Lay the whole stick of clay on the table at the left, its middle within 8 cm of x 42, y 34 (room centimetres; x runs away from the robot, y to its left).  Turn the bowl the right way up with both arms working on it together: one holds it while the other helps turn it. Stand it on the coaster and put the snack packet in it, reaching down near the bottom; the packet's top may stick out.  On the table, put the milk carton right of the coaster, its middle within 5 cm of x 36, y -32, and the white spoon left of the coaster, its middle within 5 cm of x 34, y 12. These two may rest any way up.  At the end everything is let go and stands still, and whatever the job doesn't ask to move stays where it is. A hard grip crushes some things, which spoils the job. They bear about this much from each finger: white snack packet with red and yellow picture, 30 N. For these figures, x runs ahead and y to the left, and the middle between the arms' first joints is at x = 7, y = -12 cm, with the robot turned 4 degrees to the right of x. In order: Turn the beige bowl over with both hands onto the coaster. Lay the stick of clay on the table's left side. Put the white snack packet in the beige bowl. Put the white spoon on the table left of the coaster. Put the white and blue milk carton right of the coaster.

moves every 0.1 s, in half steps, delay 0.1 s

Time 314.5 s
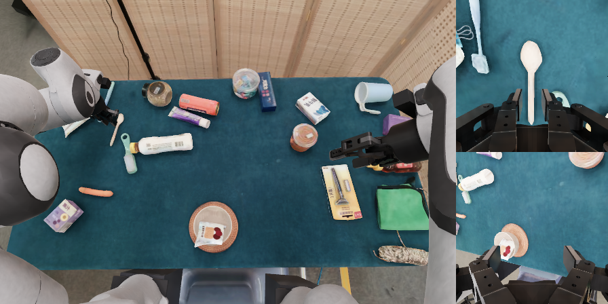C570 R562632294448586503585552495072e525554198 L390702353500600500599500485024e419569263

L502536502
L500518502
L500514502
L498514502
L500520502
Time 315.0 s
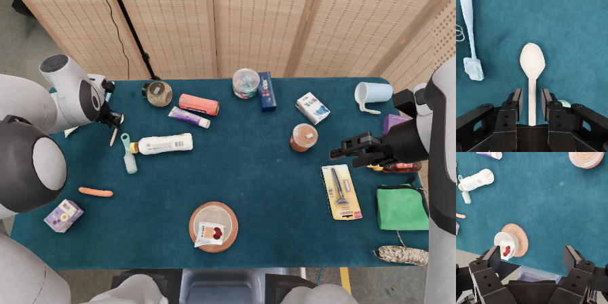C570 R562632294448586503585552495072e525554198 L390708354500600500599500485024e419572267

L500518502
L500510502
L500510502
L500512502
L500512502
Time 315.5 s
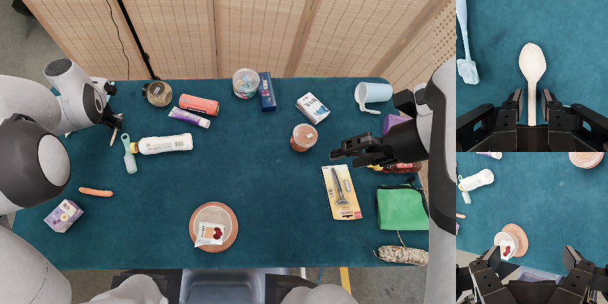C570 R562632294448586503585552495072e525554198 L390712354500600500599500485024e418574269

L500506502500500500476
L500500502500500500476
L500500500500500500479
L500502500500500500488
L500502498500500500491
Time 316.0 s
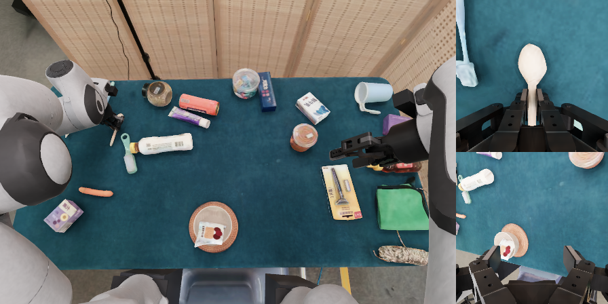C570 R562632294448586503585552495072e525554198 L390713354500600500599500485009e418574269

L500502500500500500491
L500502500500500500491
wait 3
L500482500
L500464498
L504428493498512498491
L508406483497522497491
L513418468495526497491
L520442455494526499491
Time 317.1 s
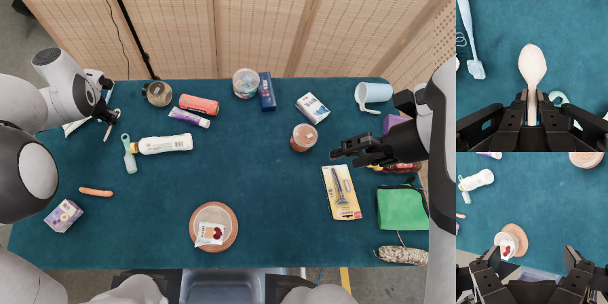C570 R562632294448586503585552495072e525554198 L392699353501600499597498475009e419568262

L528468447497524497491
L529472443497524497491
L528476437497526497491
L530482437496526499491
L532490438496524499491
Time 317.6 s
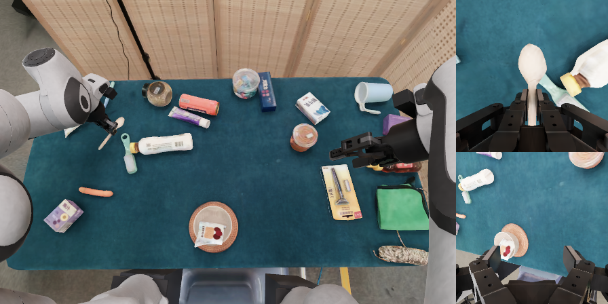C570 R562632294448586503585552495072e525554198 L399692339503600494588494452009e421559250

L532494439497524497491
L530496439497526497491
L530494439498526498491
L530494437498524498491
L530494437498524498491
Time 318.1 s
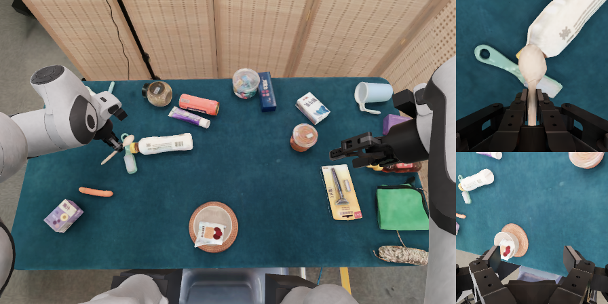C570 R562632294448586503585552495072e525554198 L408691321505599489572489432009e424554239

L530496437496526499491
L532496439496526499491
L532496439497524497491
L530494439497524497491
L532494438497526497491
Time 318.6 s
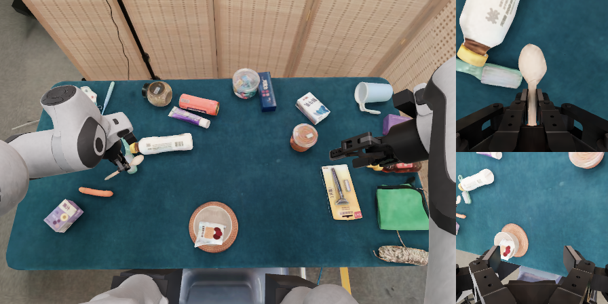C570 R562632294448586503585552495072e525554198 L416691307504599485556486418009e427551229

L534496438497526497491
L532498438497524497491
L530500439497524497491
L532506439497524497491
L532510439497524497491
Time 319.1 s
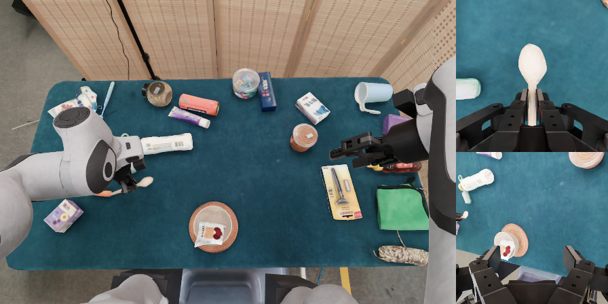C570 R562632294448586503585552495072e525554198 L424692291503598481534481408009e430549219

L529522443498526498491
L528530449498526498491
L523542462498524498491
L515542477497520497491
L507538487498514498491
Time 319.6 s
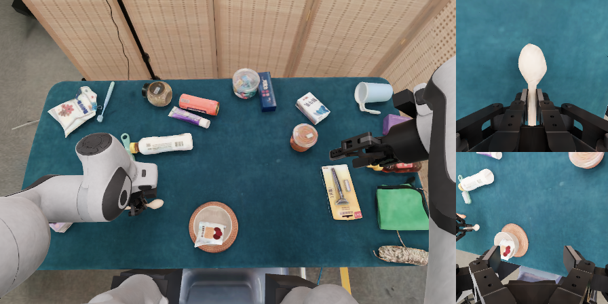C570 R562632294448586503585552495072e525554198 L431699278500597477512478403009e431549216

L504530493498510500491
L502524498500510500491
L500522500500508500491
L500518502500506500491
L500512500
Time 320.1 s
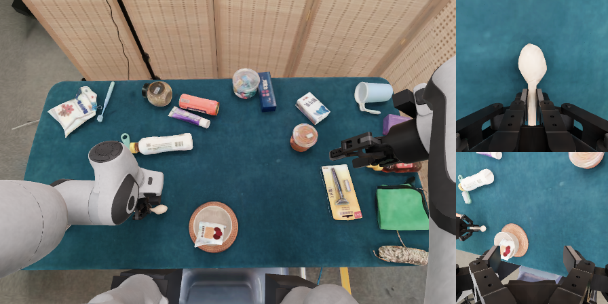C570 R562632294448586503585552495072e525554198 L432707277500597476503476403009e431550226

L500510502
L500512502
L500514502
L500512502
L497506503
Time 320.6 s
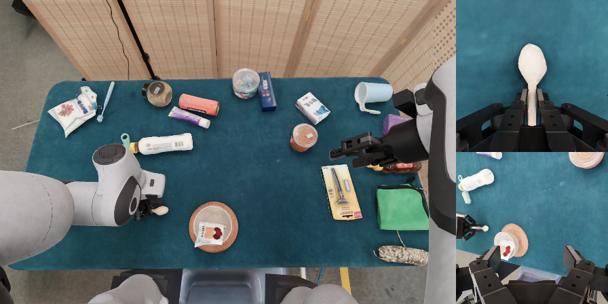C570 R562632294448586503585552495072e525554198 L432711276499597476502476403009e431551231

hold
L497498503
hold
hold
hold
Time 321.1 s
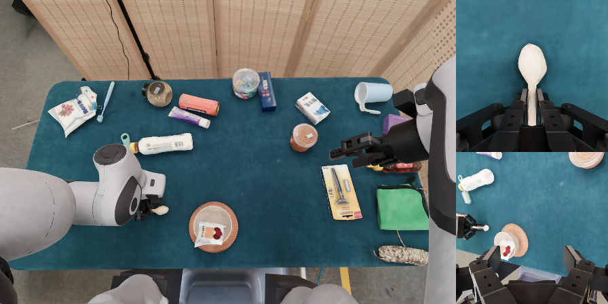C570 R562632294448586503585552495072e525554198 L432711277499597476502476403009e430551232

hold
hold
hold
R503508515501496496513 L500498500500502500516
R508516530501492494513 L500498498500502500516
R511530550500488490510 L500498500500500500516
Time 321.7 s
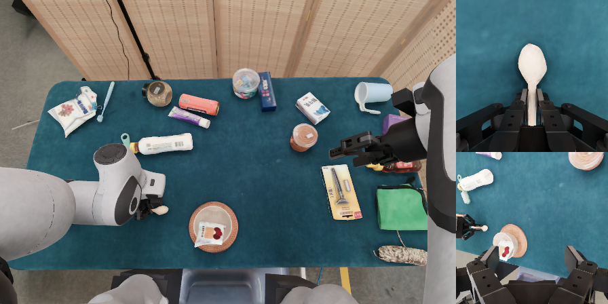C570 R562633296450586503586550497080e526554199 L432711277499597476501476403013e430551232

R516534557502486490500 L500500498500500500508
R517536561503486488500 L500486498
R516534559503486488500 L500474498
R515532554503486488500 L501448504
R513530550502486490500 L501432506
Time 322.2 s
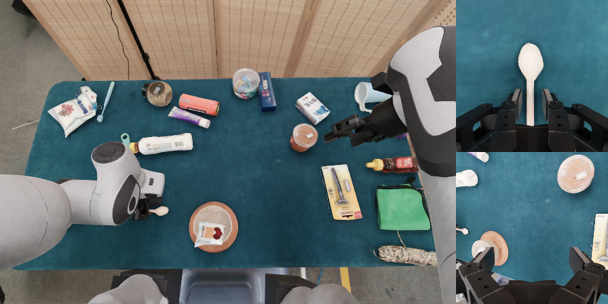C570 R565641310458591500590542509085e537550208 L432707277499597476501476403025e431550227

R511520535501490494500 L503442505
R511520535501492494500 L501446513
R512522538502490492500 L502448521
R509524541502490490500 L500442527
R511524543502490492500 L501438525
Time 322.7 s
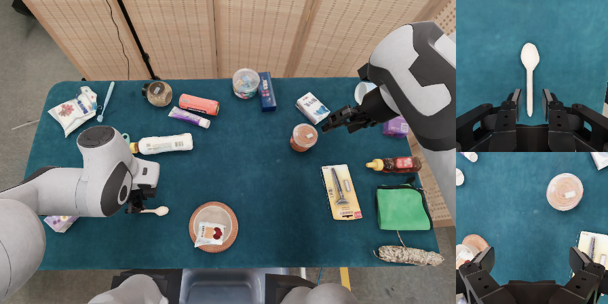C570 R568648320464593498591536519085e549550216 L432692281498597476501477403025e431548211

R515524544502490490500 L501442525
R510522539500492492500 L501452523
R511526543502490492500 L502462517
R513528550502486490500 L502476511
R513536562503486488500 L501486506
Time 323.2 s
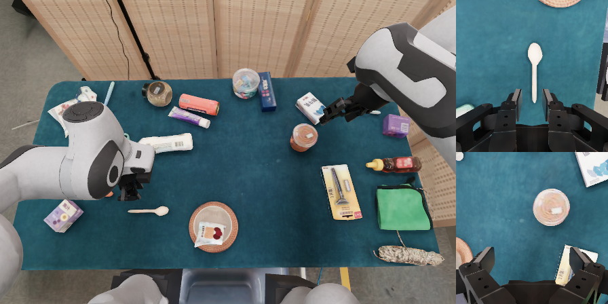C570 R571654331471596497592529528085e562552223 L432680286499597476501476403025e431549204

R513538562503486488500 L500494502
R515534561503486488500
R516532559503486488500
R515534561503486488500
R515536561503486488500
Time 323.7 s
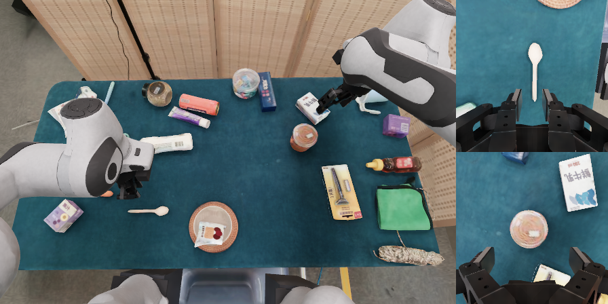C570 R574663346481598496589519541085e577559236 L432678286499597476501476403025e431549203

R515534561503486486500
R515534563503486486500
R515536561503486488500
R516538559503486488500
R515542554503488488500
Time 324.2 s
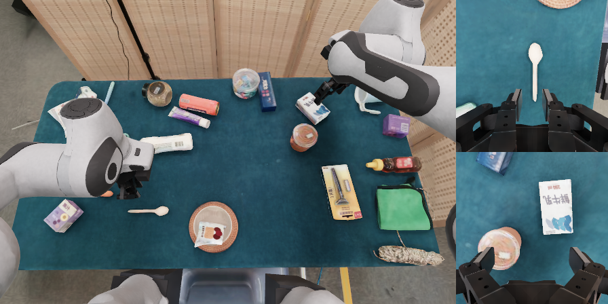C570 R577672361491600498584509553085e583570249 L432678287499597476501476403025e431549203

R513544552502488490500
R510554545502490492500
R510556537502492492500
R507536522501494494500
R501528513
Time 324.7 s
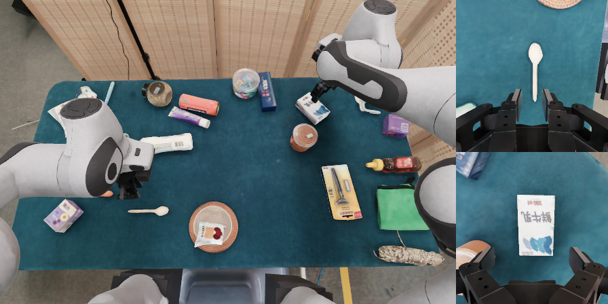C570 R580685372498600499580502560085e585581260 L432678286499597476501476403025e431549203

R505526507
R503536507e514524511
R502532509502498498500e516524510
R501516506
R502510502
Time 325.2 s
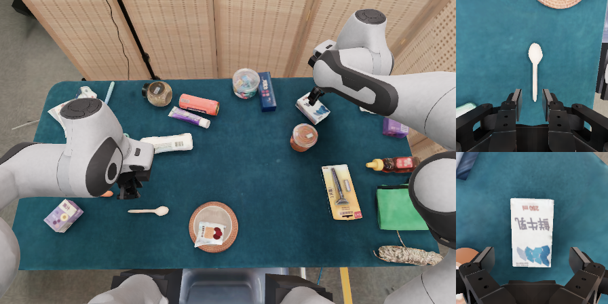C570 R580692374499600499579501561085e587586263 L432678286499597476501476403025e431549203

R498512500
R498518500
R500520500
R500518502
R500514502
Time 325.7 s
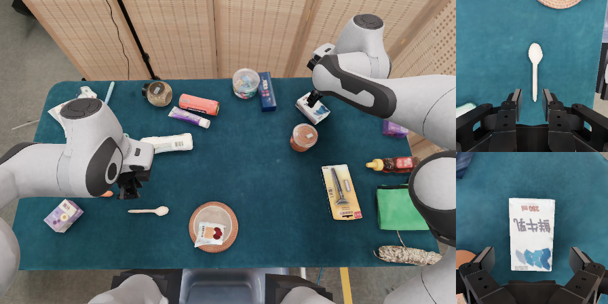C570 R580695373499600499579501561085e588587263 L432678286499597476501476403025e431549203

R500508502
hold
hold
hold
R497514503
R495526505500502498500
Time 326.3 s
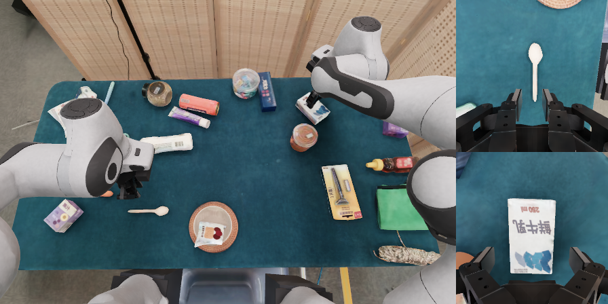C570 R580697374500600499579501562085e588588264 L432678286499597476501476403025e431549203

R495542505
R497544505
R501536504
R502518502e516520503
R500514502e516518502
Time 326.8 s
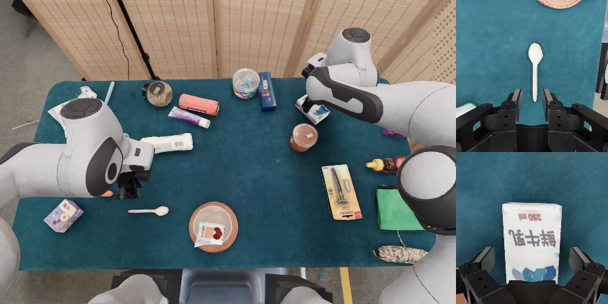C570 R579706374500600500579500561085e588593267 L432678286499597476501476403025e431549203

R500514500
R500518500
R498516502
R500510502
R502512500
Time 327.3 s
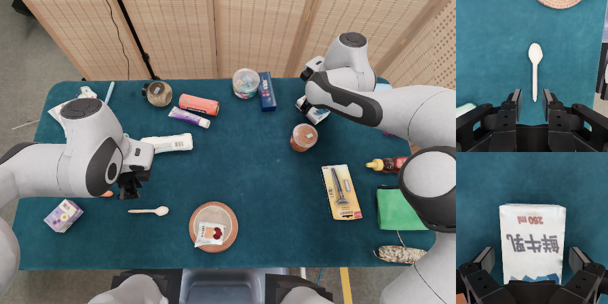C570 R579710374500600499579500561085e590596267 L432678286499597476501476403025e431549203

R502514500
R500512500
R500506502500500500460
R500500502500500500460e510510500
R500500502500500500460e511510498
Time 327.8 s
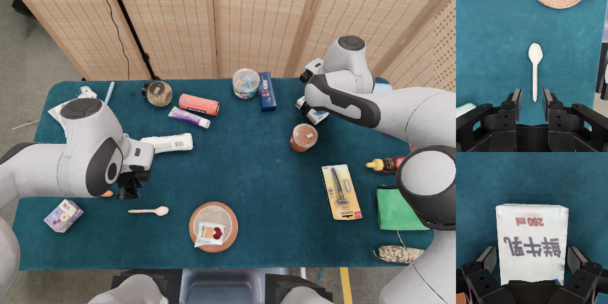C570 R579712374500600500579500561077e590597268 L432678286499597476501476403025e431549203

R500502500500500500460
R500500498500500500460
R498502500500500500460
R498502500500500500460
R498502500500500500460
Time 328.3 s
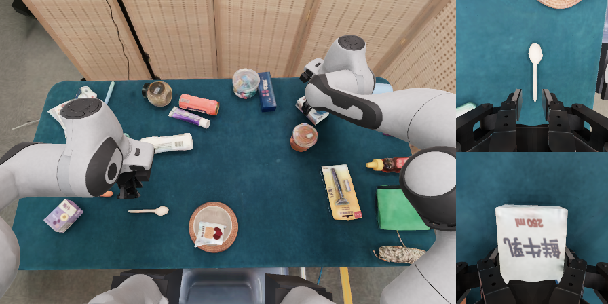C570 R580712374500600500579500561061e591597267 L432678286499597476501476403025e431549203

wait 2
R498482500
R498464500
R496420491
R496390483
R488402462
R482432453
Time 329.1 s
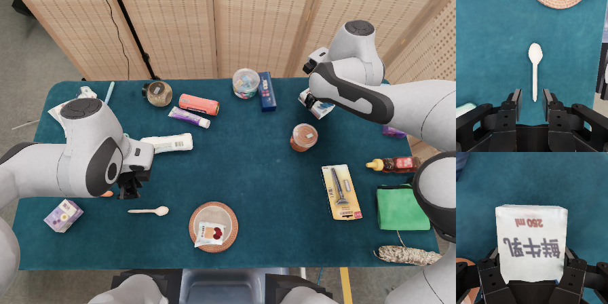C570 R578696373501600500580499561060e590589263 L432678286499597476501476403025e431549203

R476466443
R478470442
R477474436
R474480435
R472490434
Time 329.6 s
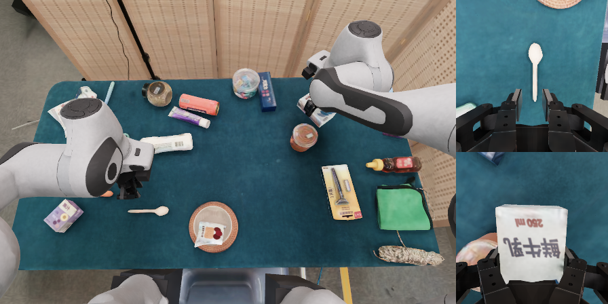C570 R573688358500600499579500561060e588575252 L432678286499597476501476403025e431549203

R474492435
R474494435
R473492437e464456457
R473494437e460458458
R474494435
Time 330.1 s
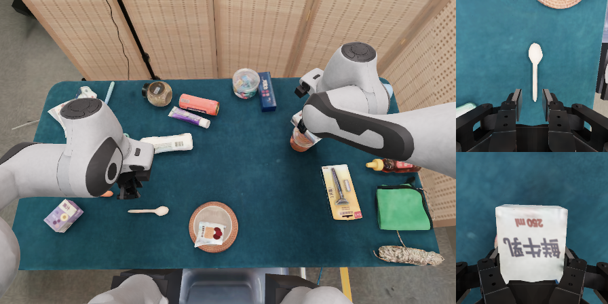C570 R566687342500600499580500561060e583564241 L432678287499597476501476403025e431549203

R474496435
R476496435
R475494437
R474494435
R472496434
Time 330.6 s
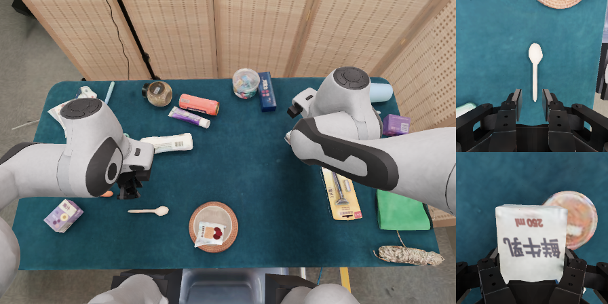C570 R559687325500600500580500561060e570556230 L432678287499597476501476403025e431549203

R474496435
R475496437
R473496437
R471498436
R469500436e426506438
